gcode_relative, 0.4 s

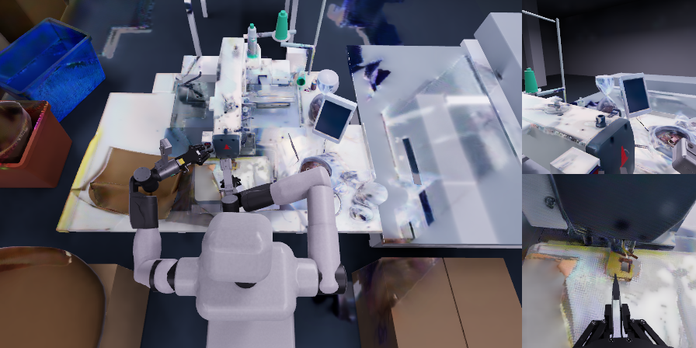R 454 98 62, 76 10 -64, 13 -99 0, 11. L 496 173 231, 58 -81 -9, -81 -58 0, 19. Camera -109 -28 1208, 45 -1 -89, 1 -100 1

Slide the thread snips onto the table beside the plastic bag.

T1 G91 G1 X1.4 Y-11.7 Z-3.7 A0.0 B0.5 C0.0 S0.0
T2 G91 G1 X0.0 Y0.0 Z0.0 A0.0 B0.0 C0.0 S20.0
